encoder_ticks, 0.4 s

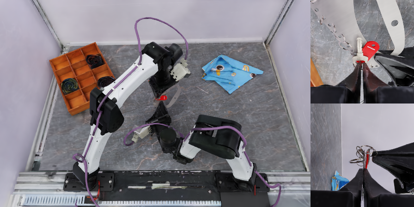R joints 67 118 37 81 46 -94, 291 15 124, 93 36 0, -2 6 100, 2. L joints -42 130 134 -86 2 18, 324 24 152, 7 -11 -99, -86 -51 0, 2. Camera -164 2 955, 49 4 -87, 1 -100 -4
2812,3394,2469,2972,2576,978,2,1572,3527,3572,1065,2070,2250,2

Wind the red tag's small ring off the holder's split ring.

2812,3389,2469,2957,2576,1004,0,1564,3569,3636,1036,2067,2243,0
